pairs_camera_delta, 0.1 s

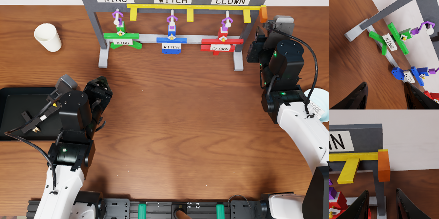R 273 -217 760, 2 -83 55, 100 3 1, 27. L -178 -68 755, 7 -69 72, 52 -58 -62, 40. Camera 892, 0 -34 -94

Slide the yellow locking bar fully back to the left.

R: position x=+0 y=-2 z=-2 rotation rx=+0.7 ry=+0.1 rz=+0.0 grip=+1 | L: position x=+0 y=+0 z=+0 rotation rx=-0.1 ry=+0.0 rz=+0.0 grip=+1
